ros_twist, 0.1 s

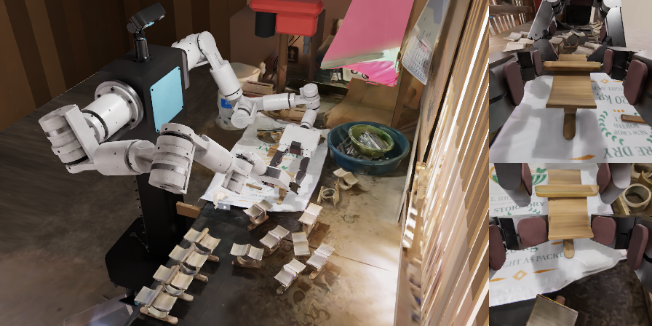R 495 121 87, 11 67 -73, 99 -16 0, 24. L 498 147 122, -3 -97 -24, -100 2 3, 102. Camera 826 -1243 1161, -28 78 -56, 94 34 0

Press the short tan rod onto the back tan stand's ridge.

right_twist: {linear: {x: 0.000, y: 0.000, z: 0.000}, angular: {x: 0.00, y: 0.00, z: 0.00}}
right_gripper: {position: 0.013}
left_twist: {linear: {x: 0.006, y: 0.045, z: 0.021}, angular: {x: 0.00, y: -0.03, z: 0.01}}
left_gripper: {position: 0.101}
